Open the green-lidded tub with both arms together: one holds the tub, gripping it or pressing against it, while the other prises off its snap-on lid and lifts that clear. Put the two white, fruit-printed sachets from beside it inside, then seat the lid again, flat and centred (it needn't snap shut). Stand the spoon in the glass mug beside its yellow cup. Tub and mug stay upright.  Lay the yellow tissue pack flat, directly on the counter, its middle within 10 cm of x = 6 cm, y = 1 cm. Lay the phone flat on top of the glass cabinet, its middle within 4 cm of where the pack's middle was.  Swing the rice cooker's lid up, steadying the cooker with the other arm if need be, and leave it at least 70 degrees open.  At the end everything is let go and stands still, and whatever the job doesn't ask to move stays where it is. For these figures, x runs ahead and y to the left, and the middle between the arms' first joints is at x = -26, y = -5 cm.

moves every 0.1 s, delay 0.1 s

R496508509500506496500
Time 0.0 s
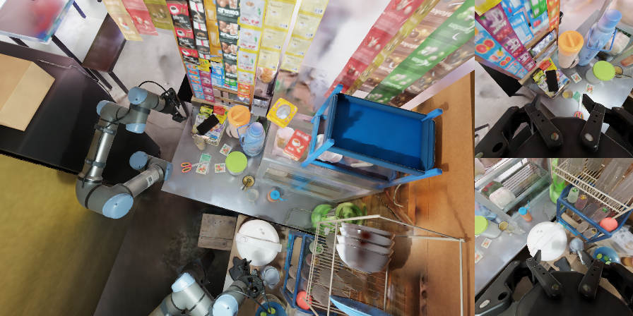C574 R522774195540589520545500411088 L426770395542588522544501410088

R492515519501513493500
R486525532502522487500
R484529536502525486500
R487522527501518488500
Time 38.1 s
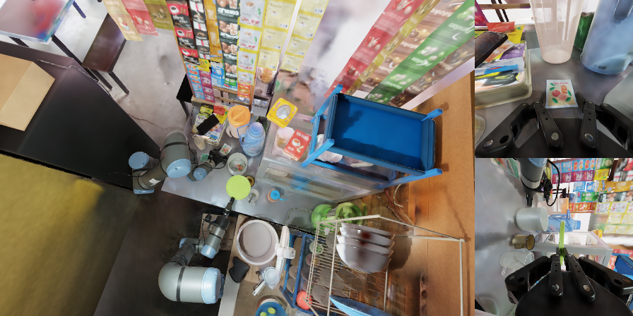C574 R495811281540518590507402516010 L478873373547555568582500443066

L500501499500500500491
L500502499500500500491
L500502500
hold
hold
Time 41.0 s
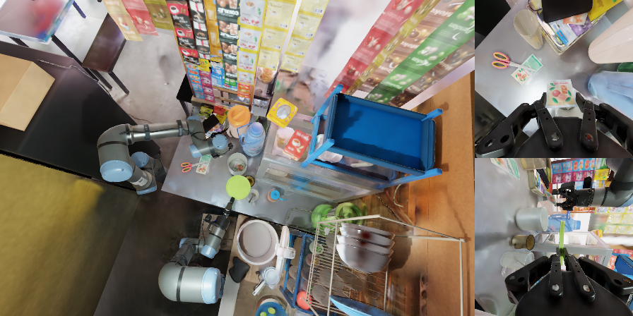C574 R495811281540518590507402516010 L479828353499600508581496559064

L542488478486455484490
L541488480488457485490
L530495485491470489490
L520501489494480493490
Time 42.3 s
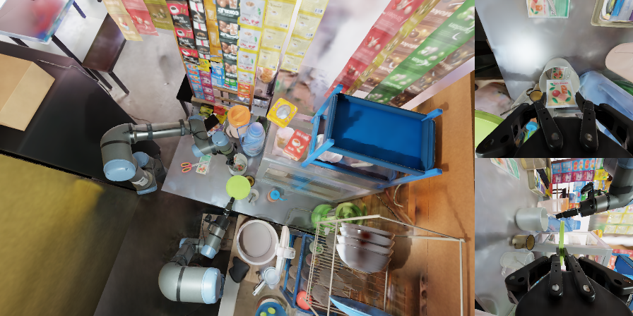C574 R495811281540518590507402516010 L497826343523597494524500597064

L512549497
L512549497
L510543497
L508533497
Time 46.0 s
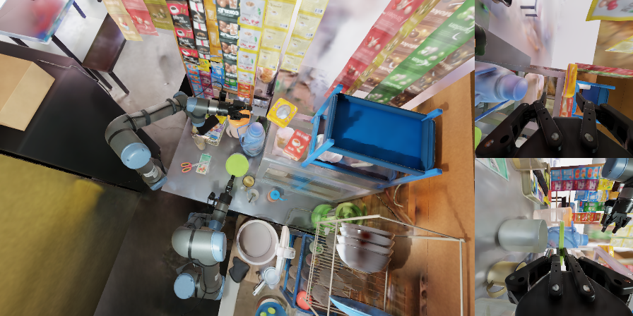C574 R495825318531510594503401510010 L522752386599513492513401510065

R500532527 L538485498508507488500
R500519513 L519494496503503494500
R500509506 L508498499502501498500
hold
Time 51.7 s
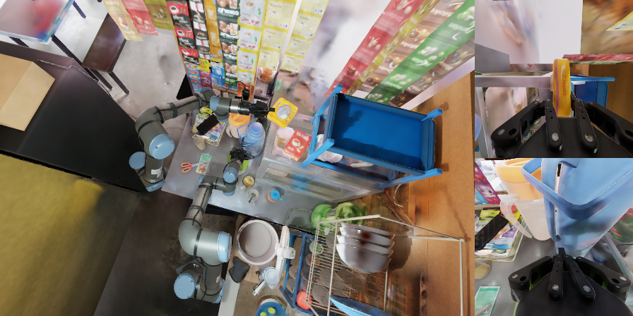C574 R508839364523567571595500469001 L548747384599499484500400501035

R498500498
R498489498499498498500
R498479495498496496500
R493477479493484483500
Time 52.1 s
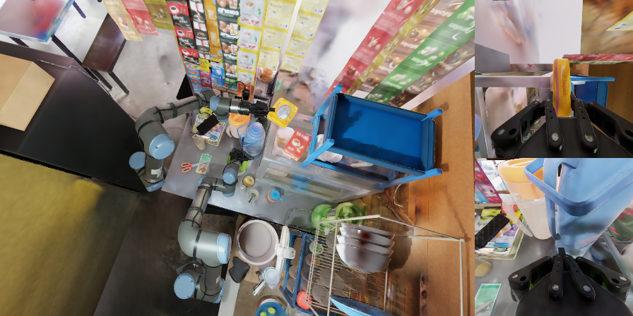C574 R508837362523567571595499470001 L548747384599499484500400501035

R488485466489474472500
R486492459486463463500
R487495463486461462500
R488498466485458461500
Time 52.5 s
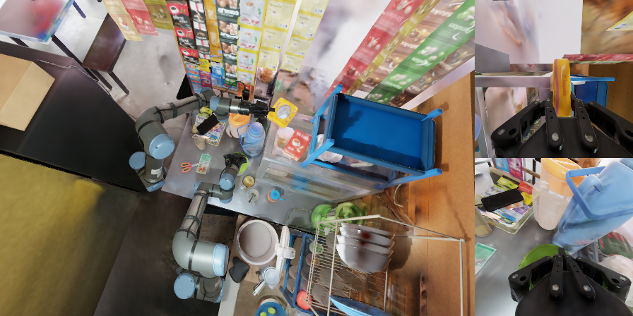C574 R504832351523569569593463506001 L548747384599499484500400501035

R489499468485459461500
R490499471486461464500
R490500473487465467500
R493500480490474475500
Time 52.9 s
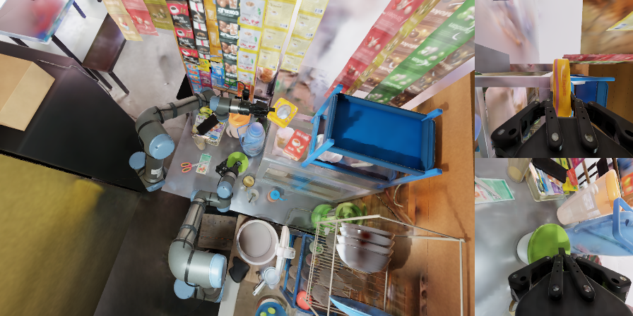C574 R500832339521571567551433555001 L548747384599499484500400501035

R494500486493481481500
R497500494496491491500
R498500497499496497500
hold
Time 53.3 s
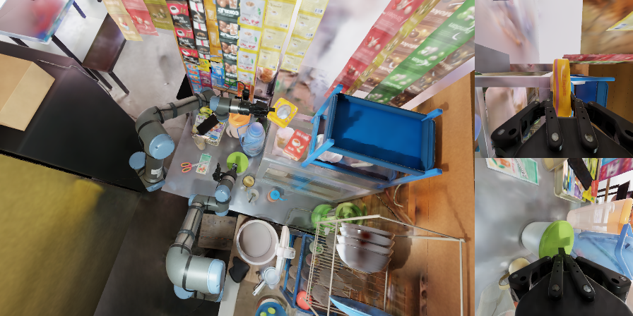C574 R498832334522572566522431568001 L548747384599499484500400501035

hold
hold
hold
R495507501499500499500
R489514502
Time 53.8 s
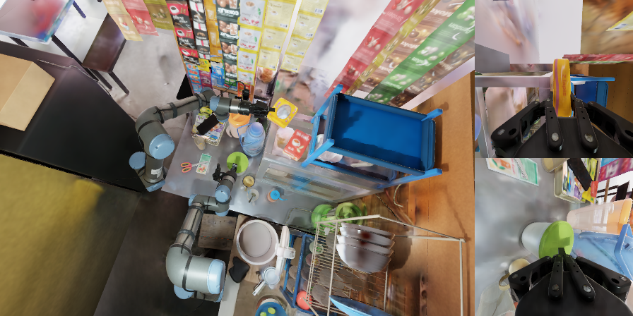C574 R498832334521572566523430568001 L548747384599499484500400501035

R489516502
R494513501
R499511500
R499511500
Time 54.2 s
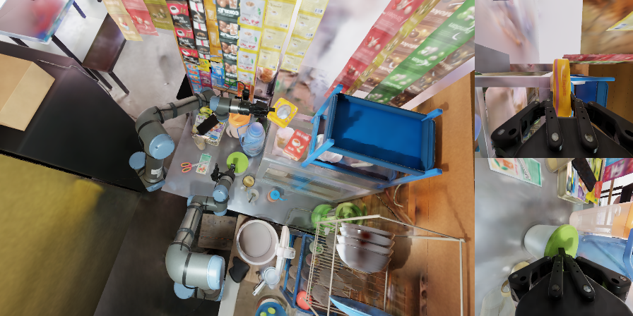C574 R496836335522572566522431569001 L548747384599499484500400501035

R499508500
R499505500
R499496498
R498488496
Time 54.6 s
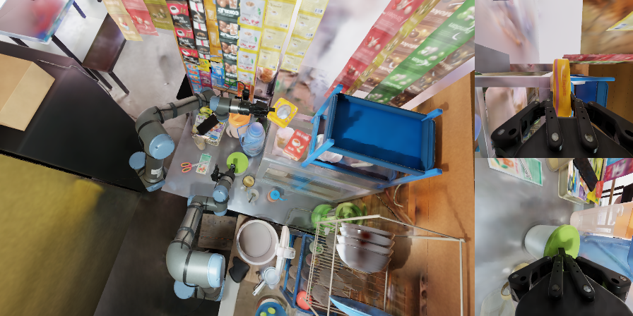C574 R495838335522572566522430568001 L548747384599499484500400501035

R498482496
R498481497
R499488498
R499494500
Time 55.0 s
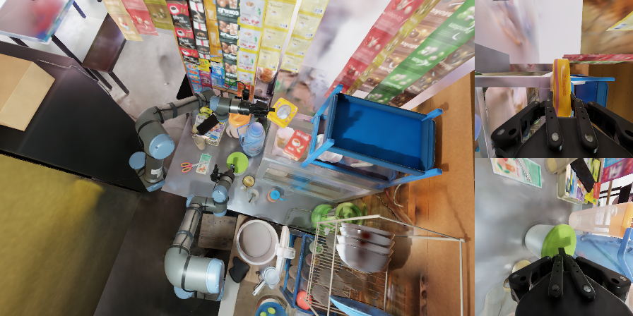C574 R495833333522572565522431569001 L548747384599499484500400501035

hold
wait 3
R500491488502504501500 L492491500
R500482475505507502500 L484481500
R501470456509511504500 L461479498501499502490
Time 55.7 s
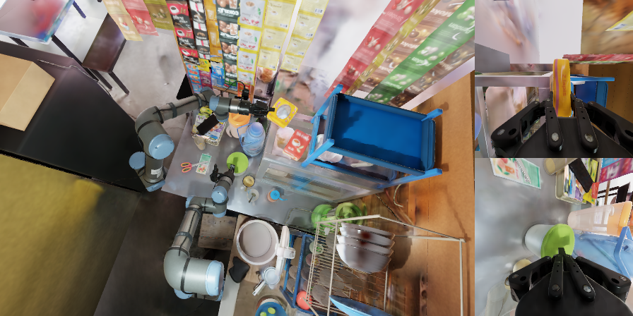C574 R495830331523571566524430567001 L546745384599500484500400501035

R502465447511513505500 L444484496501498503490
R503463438511514505514 L432496487501496506490
R503465437511514505506 L435504481501496508490
R504468435510513505512 L446522468501495511490
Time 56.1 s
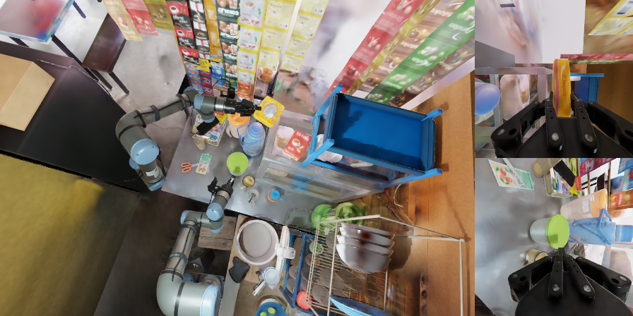C574 R496818311530564570538424553007 L527741381599505487505400500035

R505470434510513505500 L456534463501495513490
R506471434510513505513 L464544456501494515490
R506471434510513505508 L466543456501495515490
R505472435510513505514 L467543455501495515490
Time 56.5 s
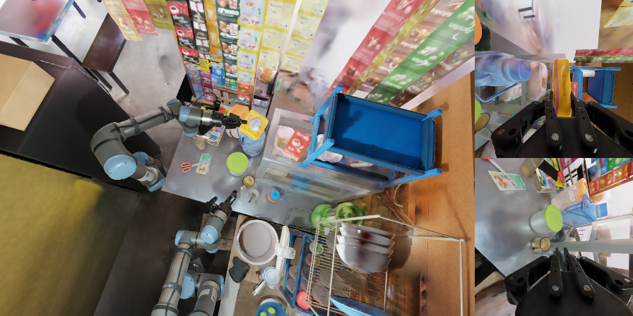C574 R498807287539557573551421535017 L510754367597523494523403500035

R505472434509512504507 L466544455500495514490
R504478447507510503510 L466544455501494514490
R503482459506508503500 L466545455501495513490
R501492480503504502500 L466545456501495511490
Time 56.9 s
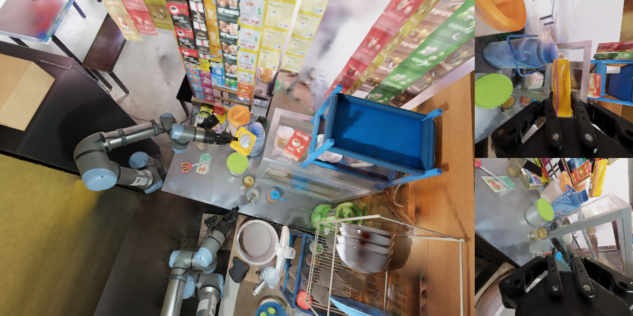C574 R499797265546551572559421518029 L498771351592540500540408502035

R501497492 L466546458500495510490
L465546458500495508490
L465545459500495506490
L464546459500496503490
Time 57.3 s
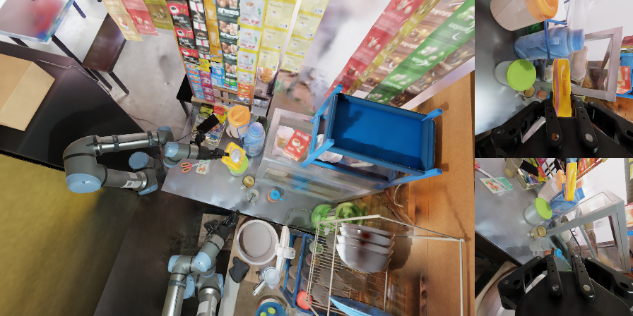C574 R500796262547551572560422515031 L485788335585552506551414504035

L465545461500496502490
L465545461500496501490
L465546461500496501490
L464547461500496500490
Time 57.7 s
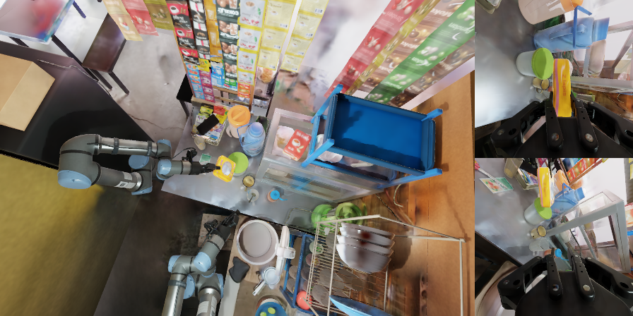C574 R500796262547551572560422515031 L472805320583554511554416507035

L464548461500496500490
L465548462500496499490
L466549463500496500490
L473556471
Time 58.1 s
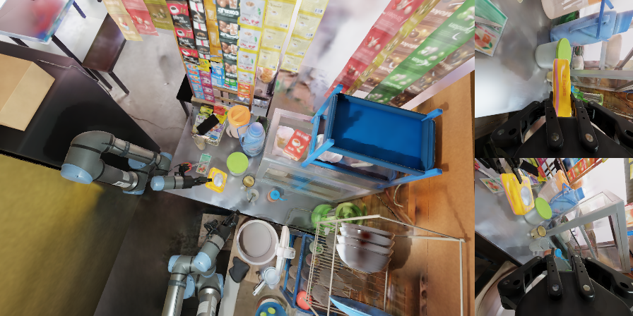C574 R500796262547551572560422515031 L459823306583554515553416510035

L481563479500498500490
L491565490
L496561496
L499545500
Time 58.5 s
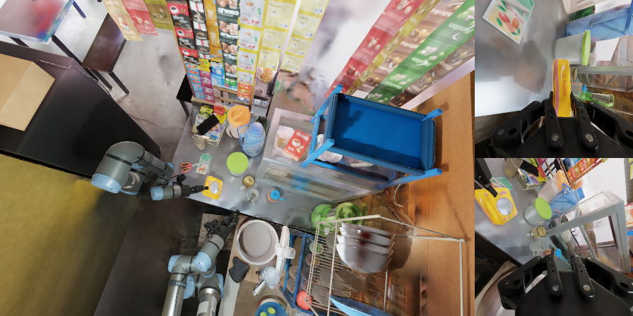C574 R500796262547551572560422515031 L452845299583554517553416511035

L500532500
L499520500500500500526
L498518499500500500526
L495524499500500500526
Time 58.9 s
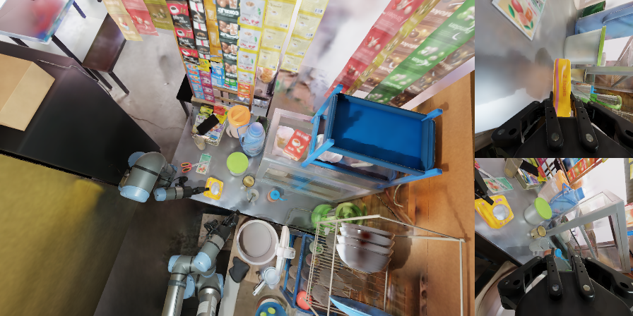C574 R500796262547551572560422515031 L452857299582554517553416511038

L494528498499500499518
L489522498500500500506
L485511497
L488502498
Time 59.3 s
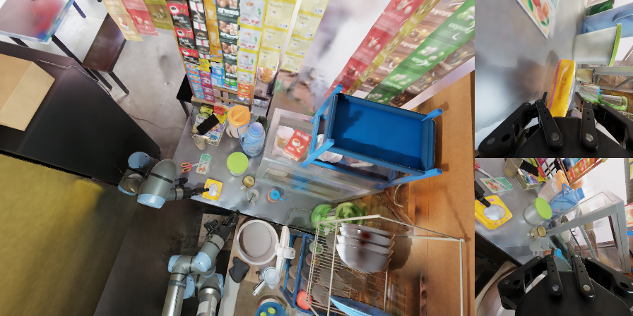C574 R500796262547551572560422515031 L449865298582554517553416511060

L495501499
hold
hold
hold
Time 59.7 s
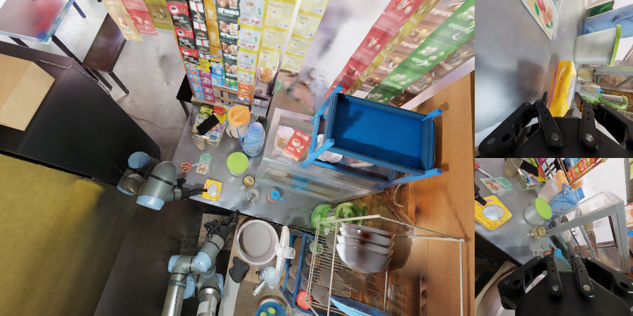C574 R500796262547551572560422515031 L447866298582554517553416511060

L488494498
L476489496
L475470509503501506500
L483457523507502513500
L492446534509503516500
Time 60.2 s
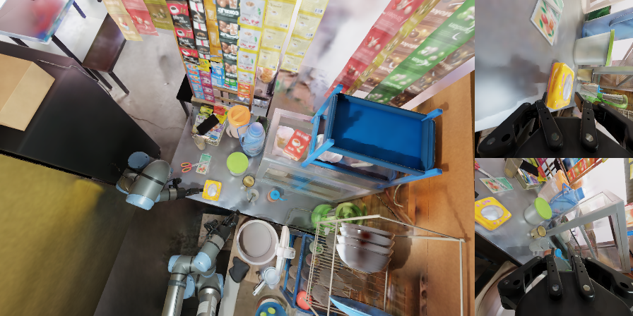C574 R500796262547551572560422515031 L440859299580558518557418508060

L495464523506502511500
L497465524506502510500
L497478517504502507500
L499466533508505509500
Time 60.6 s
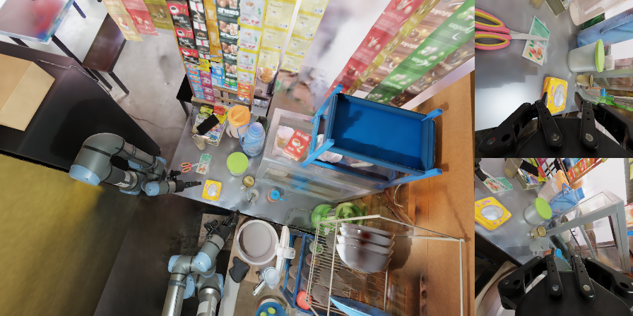C574 R500796262547551572560422515031 L438845309570568521570428500060

L499470544510507512500
L500467562513510512505
L501478566513511509505
L502488570513513507508
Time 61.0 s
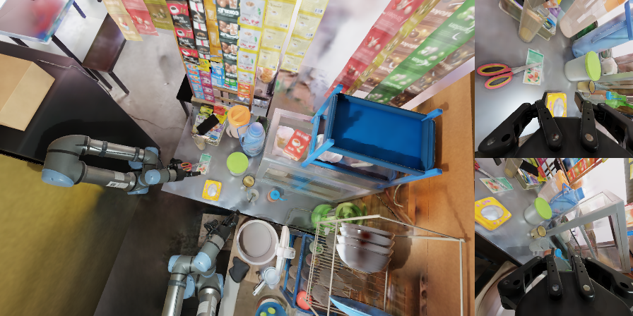C574 R500796262547551572560422515031 L437834326563574524578440484063

L502492569513514506500
L502494570513515506507
L502495570513515506500
L502495570513514506508
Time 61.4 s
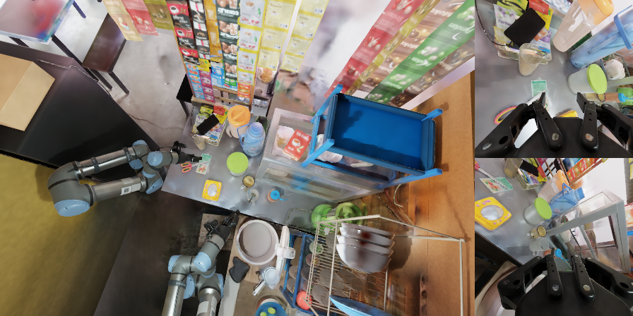C574 R500796262547551572560422515031 L438832352561575526577451460070

L503494570513514506500
L503494570513514506508
L503495571513515506500
L502495570513515506507
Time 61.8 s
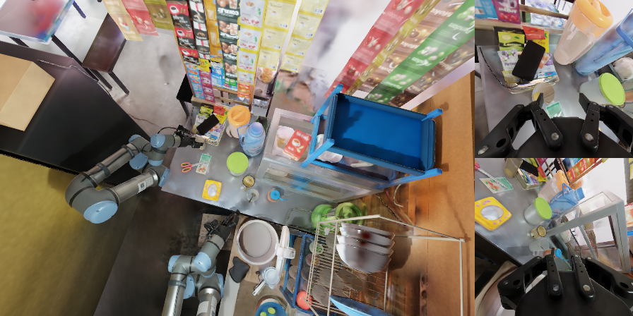C574 R500796262547551572560422515031 L439830378560575527571465439078

L503494571513514506500
L504503569514513506507
L505512567515512506500
L507535549516507505500
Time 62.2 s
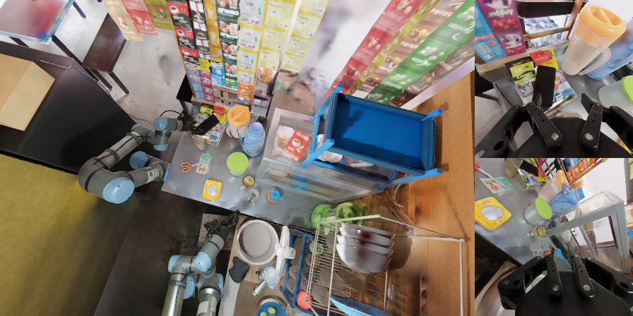C574 R500796262547551572560422515031 L440829403559575530561482423085

L509549534516501503500
L509552515512498501500
L507540509509498500500
L503520503504499500500
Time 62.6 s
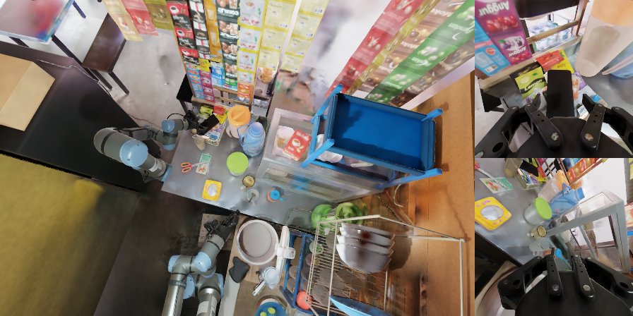C574 R500796262547551572560422515031 L443845415557571542559499420087

L501509500
hold
hold
hold
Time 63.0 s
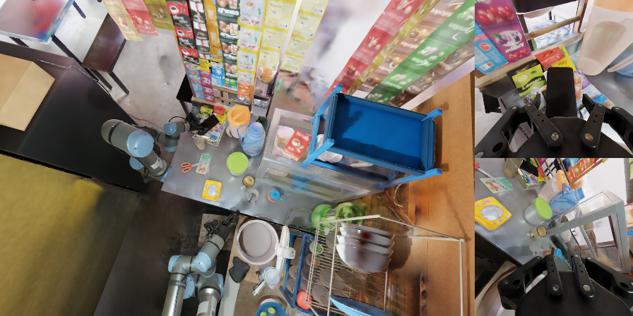C574 R500796262547551572560422515031 L444849415557570544560501420087

hold
L506510504
L512519507502499500500
L512523508
L509518505
L505515504
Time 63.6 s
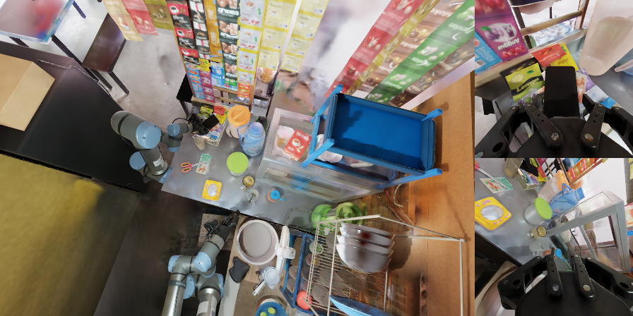C574 R500796262547551572560422515031 L447855418556569545561503421087

L505514503
L503509503500500500475
L502504501500500500475
L500501500500500500475
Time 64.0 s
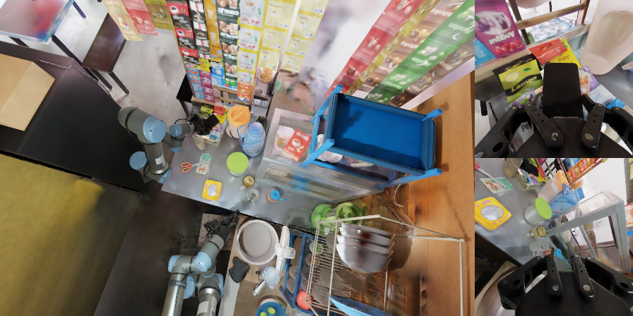C574 R500796262547551572560422515031 L449859419556569545561503421084

L500501499500500501481
L500501499500500501481
L500501499499500500481
hold
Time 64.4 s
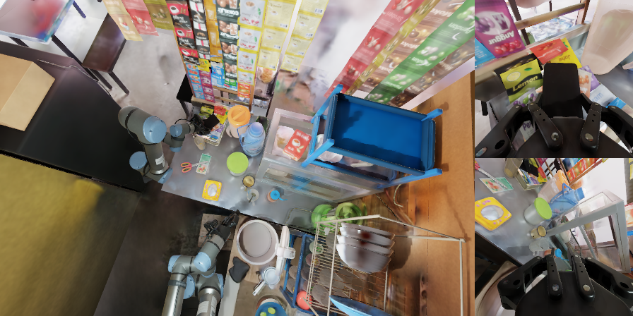C574 R500796262547551572560422515031 L449859419556569546561503421081

hold
hold
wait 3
L498486499
L496473498
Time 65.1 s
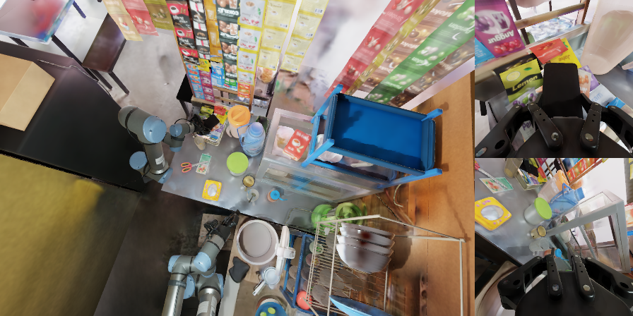C574 R500796262547551572560422515031 L449859418556569545561502421081

L495455497501501500490
L494451496
L494438496500502501490
L494430496499503501490
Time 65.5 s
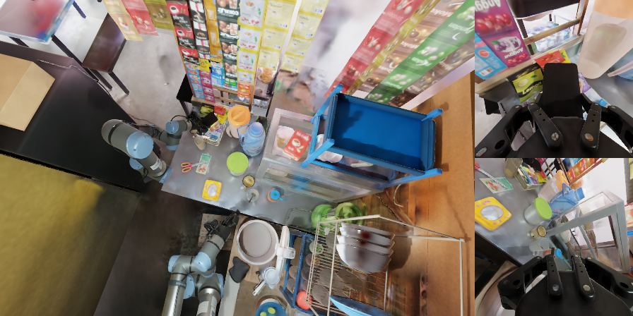C574 R500796262547551572560422515031 L447845417556570544560502420081

L496423496499504501490
L497425495499504500490
L505426493499504500490
L512426491499504500490
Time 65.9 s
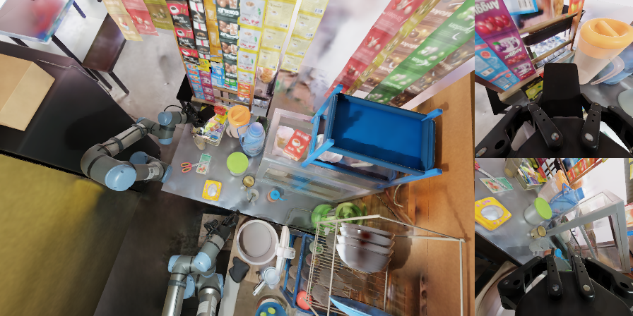C574 R500796262547551572560422515031 L445819415557572539556501417081

L527431488499505501490
L536436487499505501490
L548446485500505501490
L552451484500504501490
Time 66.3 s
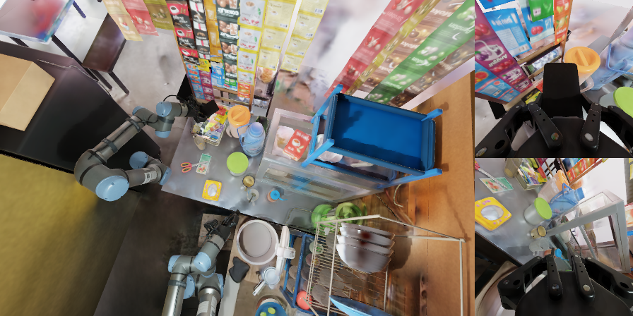C574 R500796262547551572560422515031 L455794410558574535551500414081

L556456483500504501490
L557456483500504500490
L558457483500504500490
L558456483500504500490
